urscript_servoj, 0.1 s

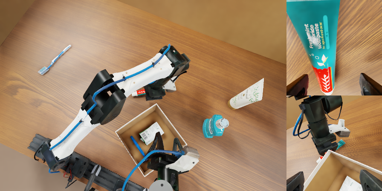R joints 63 41 21 -7 39 48, 211 -74 189, 88 32 -36, 13 -88 -46, 65. L joints -30 146 127 -90 -8 23, 370 67 30, -22 27 -94, -79 -61 1, 60. Camera 146 -21 778, 26 12 -96, 42 -91 0
servoj([1.1018, 0.7104, 0.3582, -0.1184, 0.6840, 0.8291]) # right
rq_move(84) # right
servoj([-0.5236, 2.5538, 2.2225, -1.5651, -0.1328, 0.4016]) # left
rq_move(96) # left

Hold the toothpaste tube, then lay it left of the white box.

servoj([1.1022, 0.7155, 0.3591, -0.1074, 0.6796, 0.8090]) # right
rq_move(82) # right
servoj([-0.5190, 2.5049, 2.2192, -1.5653, -0.1545, 0.3878]) # left
rq_move(94) # left
